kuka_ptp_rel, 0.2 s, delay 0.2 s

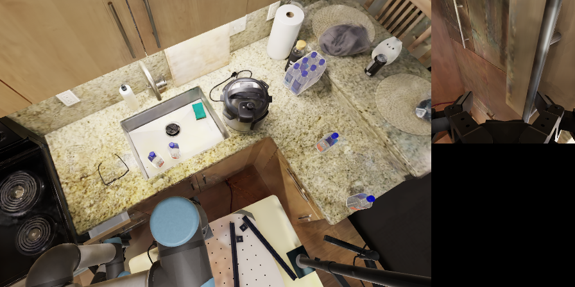R joints -99 19 77 -167 -134 2, 105 391 57, 65 -34 -68, 73 6 68, 85. Camera -81 -73 1458, 33 -15 -93, -41 -91 0

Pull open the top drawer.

PTP_REL {A1 0.24, A2 -2.73, A3 3.63, A4 -1.02, A5 2.26, A6 -0.95}
GRIP(85.0)
